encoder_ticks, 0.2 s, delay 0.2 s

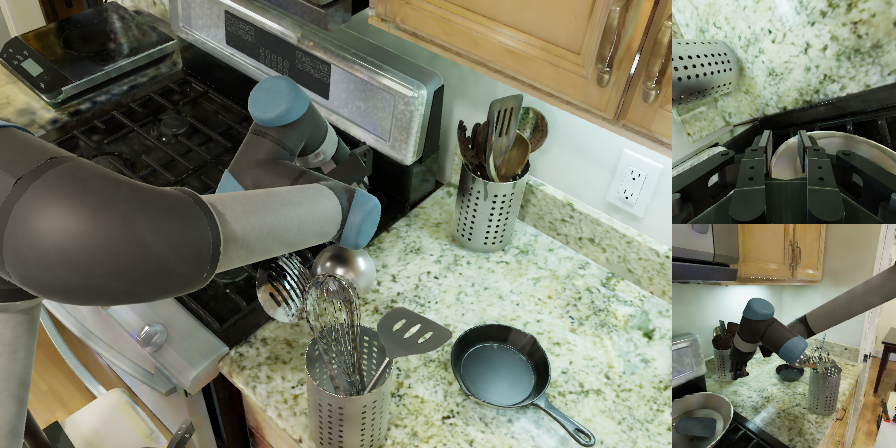R joints -168 -61 94 -153 -99 122, 704 252 176, 51 -5 -86, -80 36 -49, 24. Camera 60 -330 943, 51 50 -70, 69 -72 0
140,1356,3118,309,924,3433,24

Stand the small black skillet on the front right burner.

-77,1260,3167,454,1093,3030,24
